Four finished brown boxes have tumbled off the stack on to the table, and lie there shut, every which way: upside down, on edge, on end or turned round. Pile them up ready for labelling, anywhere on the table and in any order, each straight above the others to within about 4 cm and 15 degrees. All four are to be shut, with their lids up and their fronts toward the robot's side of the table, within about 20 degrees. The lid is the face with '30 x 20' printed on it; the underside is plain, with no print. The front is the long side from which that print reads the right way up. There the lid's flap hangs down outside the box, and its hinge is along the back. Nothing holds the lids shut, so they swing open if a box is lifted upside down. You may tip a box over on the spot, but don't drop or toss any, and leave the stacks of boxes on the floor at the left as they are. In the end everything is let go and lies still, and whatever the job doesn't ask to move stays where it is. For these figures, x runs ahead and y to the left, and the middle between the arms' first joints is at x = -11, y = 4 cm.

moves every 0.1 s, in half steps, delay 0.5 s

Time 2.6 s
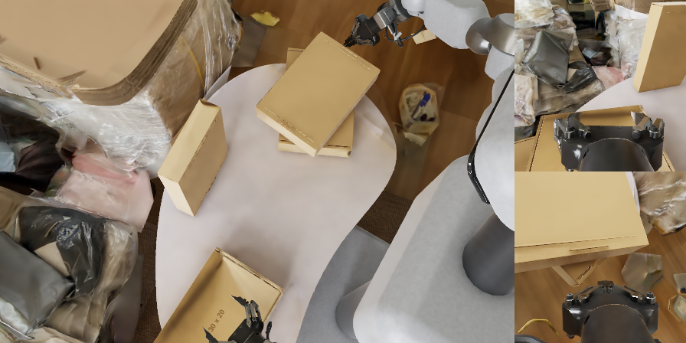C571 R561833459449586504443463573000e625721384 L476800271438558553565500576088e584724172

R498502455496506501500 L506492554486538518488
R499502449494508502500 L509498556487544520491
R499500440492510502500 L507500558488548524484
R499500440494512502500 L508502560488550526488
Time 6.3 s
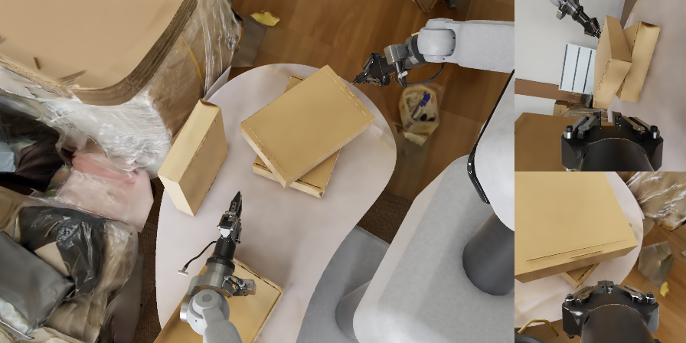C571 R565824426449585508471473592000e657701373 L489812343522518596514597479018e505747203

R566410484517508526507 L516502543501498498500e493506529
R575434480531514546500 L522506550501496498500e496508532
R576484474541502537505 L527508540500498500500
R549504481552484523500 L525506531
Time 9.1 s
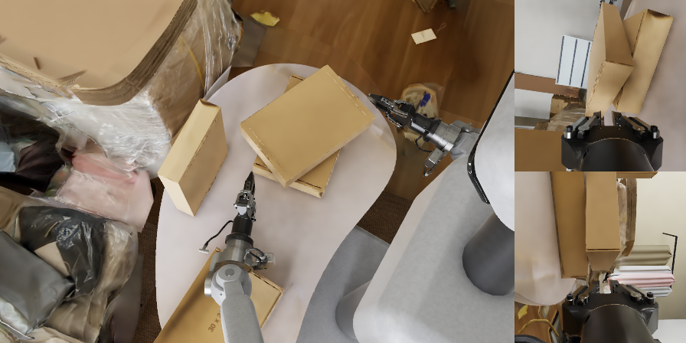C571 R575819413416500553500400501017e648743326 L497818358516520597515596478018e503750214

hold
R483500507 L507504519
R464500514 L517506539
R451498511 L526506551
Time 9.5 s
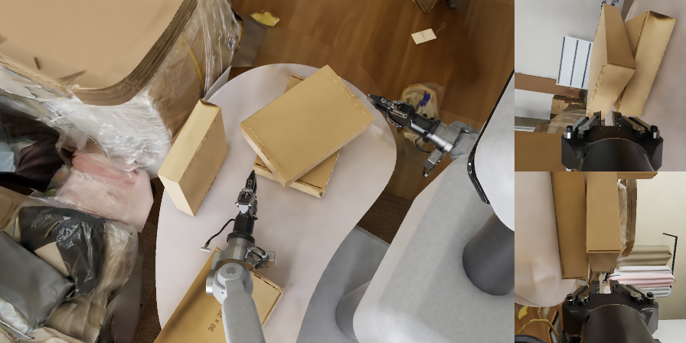C571 R575820413415500553500400501017e647743326 L498818359516519597515597479018e504750216

R448496506 L528506550
R457496493 L526506536
R465494485 L526502526
R482498486 L516502512
R486500487 L517498508
R487484491490496494500 L520480507491502490500
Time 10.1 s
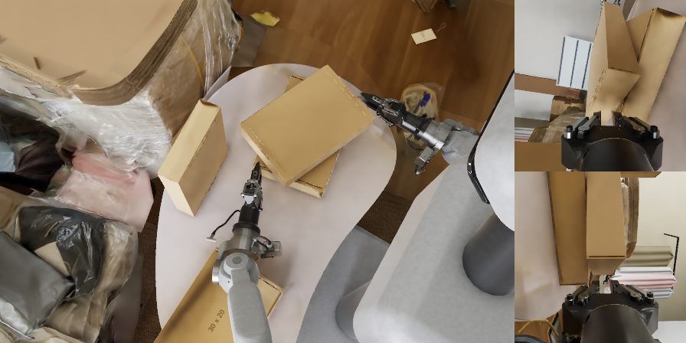C571 R568820414415501553499400501017e645744326 L502819366516519597515597479018e506752221

R487468491480496487500 L522464506481500482500
R478444495472490481500 L521442503475498478500
R468432504467486478500 L517434502472494472500
R457422516467482476500e570426537 L513426509471492468500
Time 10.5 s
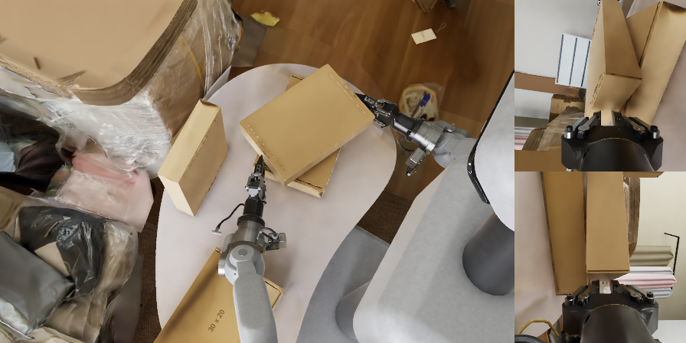C571 R564820414416500555499400500017e646744324 L503820370514519597515597479018e507753224

R453428519464480474500e555430566 L509430512468490467500e480490503
R451436517466480472500 L506436513468490467500e476490519
R450440515466480472500 L502438514471492468500
R452448513467480469500 L504444514470490467500
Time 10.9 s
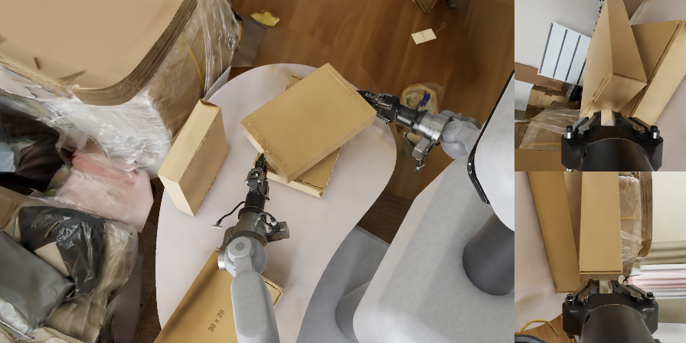C571 R564816415417522552485403518017e656736321 L504816370514535593528588462018e506752219

R455452518468482467500 L509444516472488464500
R454460512468482467500 L507450512474488464500
R453464509468480467500 L506456509474488464500
R459476501470482467500 L509466504476490463500
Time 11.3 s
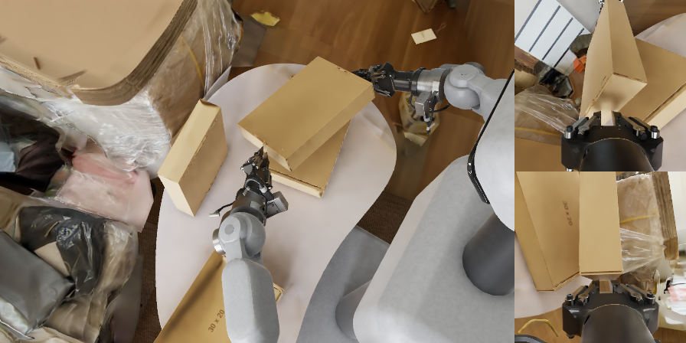C571 R559806421422552534462417541017e665723334 L504807370517555582552566445018e503750220

R464484497472484466500 L513470501478490463500e473482540
R466490488473484468500e418452605 L514476496478490463500e473482532
R468492488475484469500e412484580 L515478496481492466500
R471498483475486467500 L517484493482490463500
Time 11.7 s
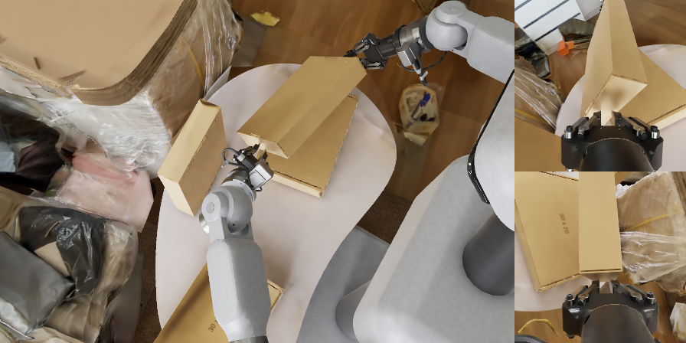C571 R552798426436576510439442554017e661712359 L503801369525568569572535440018e500749228

R464498481473488468500 L515488488481490460500
R460498482476488473500 L512488491482492465500
R463496485479490477500e398506538 L512486497486492471500
R474510488488496487500e438484531 L514496507495496481500e483486513
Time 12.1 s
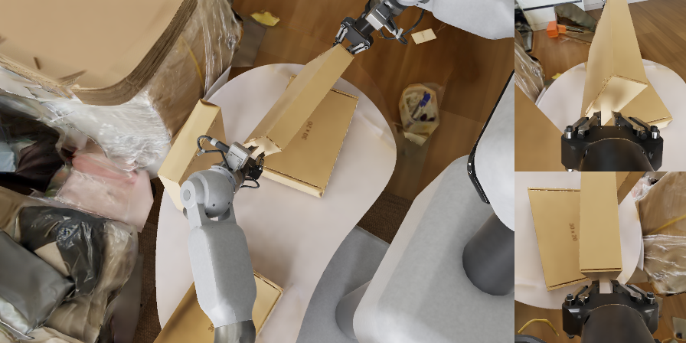C571 R547796427459590488422472555017e646704382 L503798366537573558582503443018e495746234

R487522489495498495500 L514508513501502489500e484488510
R498518494494498500500 L499506490
R501506510494496502500 L486500473
R510478522e494466516 L475480461
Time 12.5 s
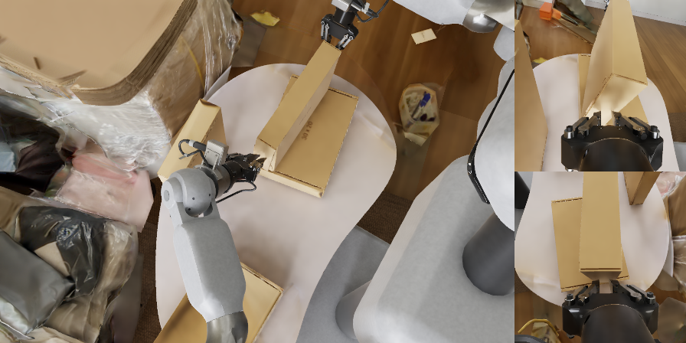C571 R543796425483594470414501551017e625711390 L504799361551570550584474452018e494745237

R519456532e508448521 L460470451
R521452534 L460468457e463472456
R513458519 L464470466e463470462
R506478509 L475486478
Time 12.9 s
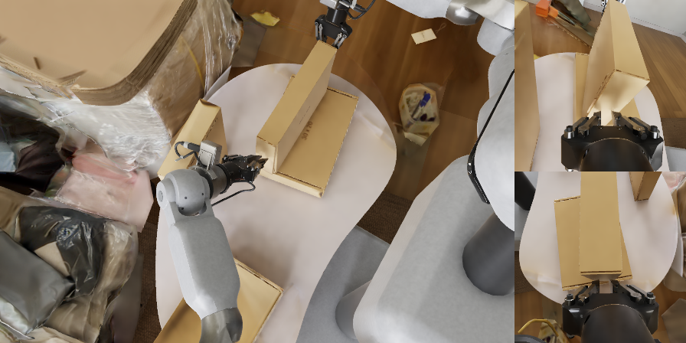C571 R542799427488594467414507550017e618709394 L505800361555567549582467452018e491743238

R505492505 L487496489
L496500493
L494500493
L494502493
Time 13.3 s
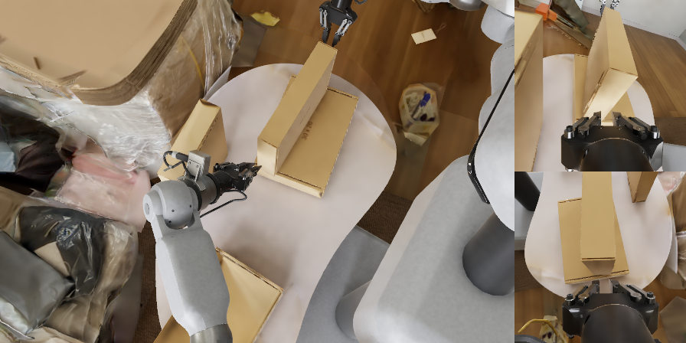C571 R545792432488593466414507550017e618703396 L500794354556566550581467452018e487741231

L494502493
L495502495
L495500497
hold
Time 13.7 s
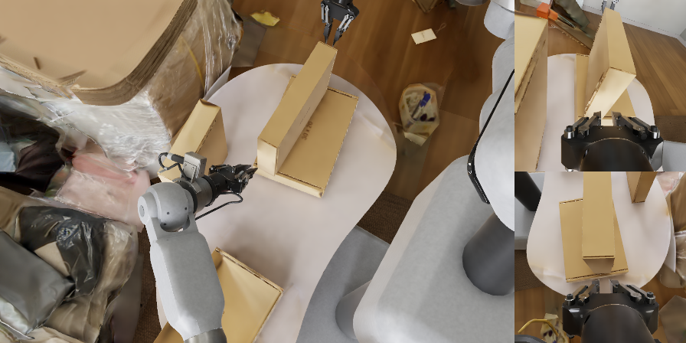C571 R545790433488593466414507550017e618701397 L498792353556566550582468452018e485739229

hold
hold
hold
R506488498500500508500 L497494490507502504500
R512476499502500514500 L495488483517504510500
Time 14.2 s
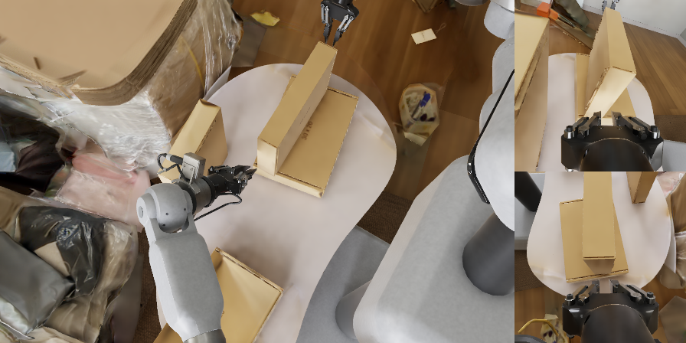C571 R545790432488593466413507549017e619700397 L498792352556567550582467452018e485739228

R517478502508500529500 L498492476532508518500
R514486496511498543500e591416484 L503496474542510526500
R527498493513496540500e580404483 L507502473545510529500
R526504489513496540500 L510502477543508530500
R521508486512498536500 L511504480536506528500
R524512487510500530500 L512506482534506526500
R518512489512500528500 L511504487531504525500
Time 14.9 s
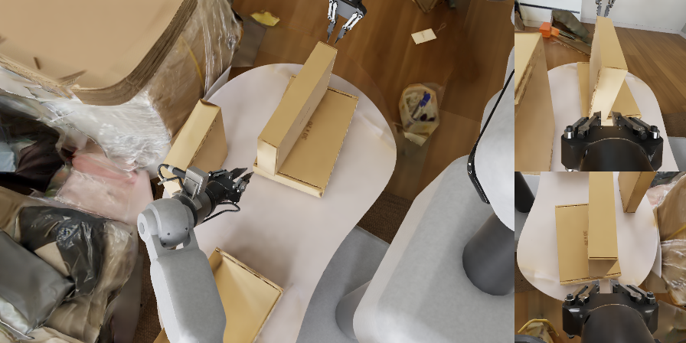C571 R546786433471591469414490549017e629693395 L496790349551563559582486444018e487740220

R518512491512500528500 L511508487527502524500
R514510492512500528500 L511506489528502526500
R517514493514500527500 L511508489528500526500
R515514494514502529500 L511510489526500528500
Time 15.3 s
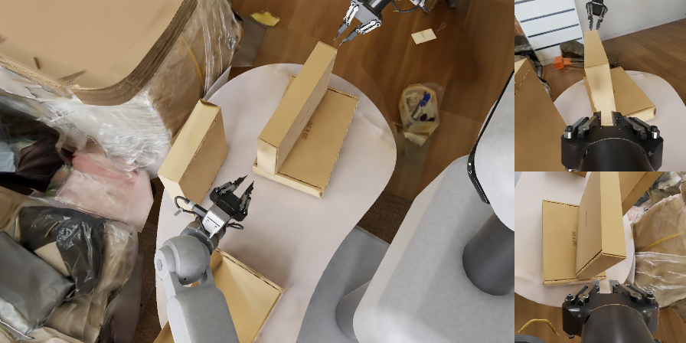C571 R549785432445581477421459546017e640675393 L497790346542553574578521441018e495741204

R515514496515502531500 L513512488527500530500
R515518496519504532500 L514512490530498533500
R516520498522506536500 L516516490530496535500
R515524496523506539500 L518520489530494542500
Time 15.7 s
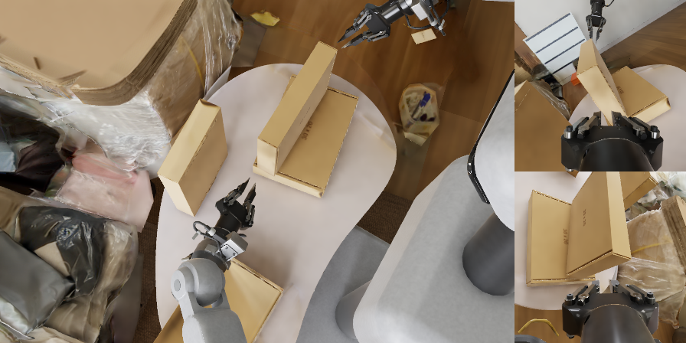C571 R552786431428568485433438540017e641670392 L497791344533543584570549447018e501742196

R517528495525508541500 L519520495531492546500
R516532498527512540500 L526518505533488545500
R514534498529514540500 L525520510531486548500
R508538498530512535500 L527526518526486543500
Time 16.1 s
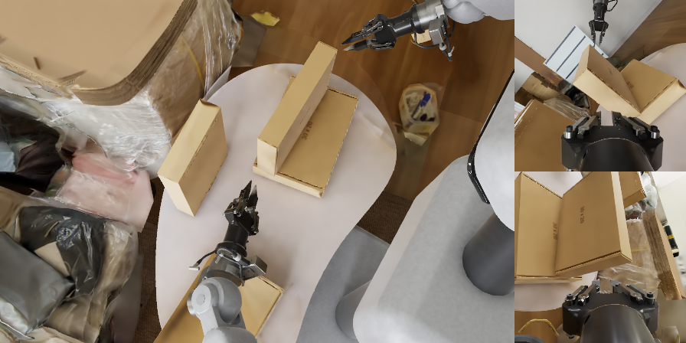C571 R553788430413549494452418532017e641676392 L498792342522531593554575462018e508743190

R502540501529512530500e485636438 L524528527522486537500
R496534507519510518500e487598450 L522526536514490521500
R497528511512508505500 L518524537504496507500
R497512511506502500500 L509508527
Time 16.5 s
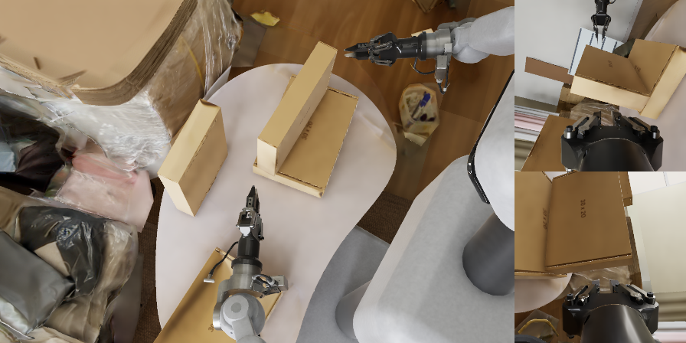C571 R555792429402519507482403516017e641695388 L499795341507514599523596485018e517746189

R495500505 L504496515
L505494509
L506494509
L506494509
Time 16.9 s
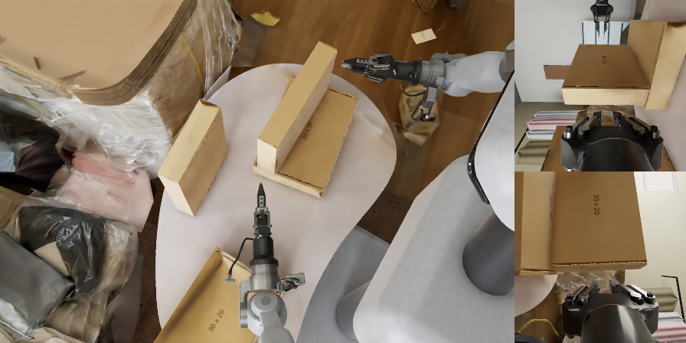C571 R555800427401501515500400502017e638718379 L502801345497502600501600498018e524751195

L503494505
L501496504
hold
hold
